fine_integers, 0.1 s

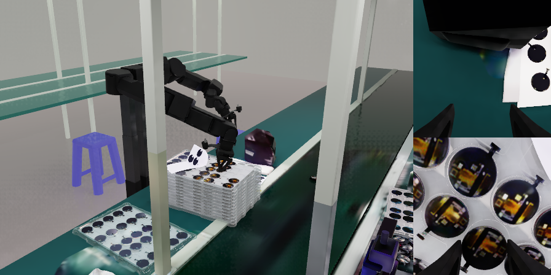R 598 -206 181, -18 -14 -97, -60 80 -1, 44. L 356 317 166, 51 8 -86, 18 -98 1, 56. Camera 1376 -1470 861, -52 78 -34, 83 56 0
59755,-20572,18146,9199,-27772,1155,4382,35637,31661,16625,-29794,-2671,-8234,5581

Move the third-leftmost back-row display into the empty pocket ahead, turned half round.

59575,-20399,17733,9232,-27741,1104,3773,35657,31652,16628,-29796,-2675,-8237,5671
